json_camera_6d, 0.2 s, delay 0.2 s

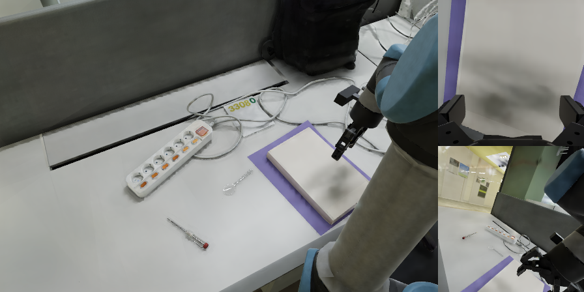R 342 13 906, -24 74 63, 66 -36 66, 85. Camera 853, 0 -61 -80
{"arm": {"position": [0.342, 0.013, 0.906], "rotation": [-0.713, -0.574, 0.402, 0.660, -0.357, 0.661], "gripper": 0.085}}

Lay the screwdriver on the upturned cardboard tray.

{"arm": {"position": [0.221, 0.063, 0.877], "rotation": [-0.738, -0.553, 0.387, 0.654, -0.446, 0.611], "gripper": 0.085}}
